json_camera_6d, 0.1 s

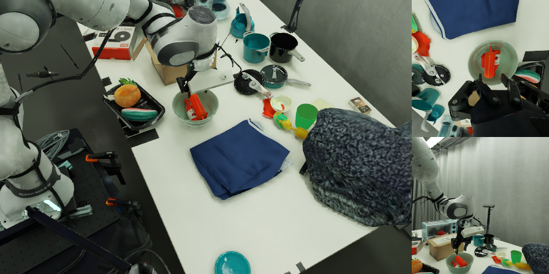R -31 -156 1093, -6 44 90, -93 30 -21, 58. Camera 929, 0 -58 -81
{"arm": {"position": [-0.031, -0.156, 1.093], "rotation": [0.359, 0.847, -0.391, -0.931, 0.297, -0.211], "gripper": 0.058}}

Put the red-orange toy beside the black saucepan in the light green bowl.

{"arm": {"position": [-0.037, -0.188, 1.032], "rotation": [0.346, 0.814, -0.467, -0.938, 0.282, -0.203], "gripper": 0.088}}
